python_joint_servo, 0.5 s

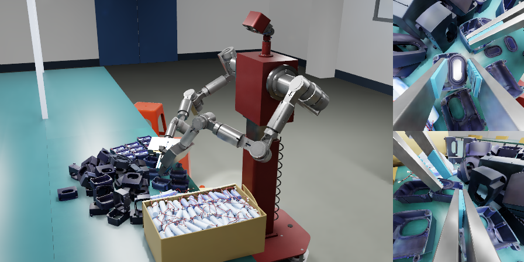R joints 152 -88 -9 54 30 0 -139, 538 61 61, 48 78 -41, 85 -52 0, 0. L joints -126 -83 142 -88 -30 70 -5, 530 118 69, 37 -43 -82, -76 -65 0, 30. Camera 943 1681 840, -32 -88 -34, -94 34 0
right.servo_j([2.646, -1.541, -0.159, 0.937, 0.531, -0.006, -2.426])
right.gripper.move(0.000)
left.servo_j([-2.201, -1.450, 2.483, -1.541, -0.524, 1.225, -0.084])
left.gripper.move(0.030)

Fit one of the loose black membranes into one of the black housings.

right.servo_j([2.664, -1.586, -0.198, 0.866, 0.560, 0.028, -2.412])
left.servo_j([-2.191, -1.461, 2.475, -1.540, -0.454, 1.239, -0.173])
left.gripper.move(0.018)
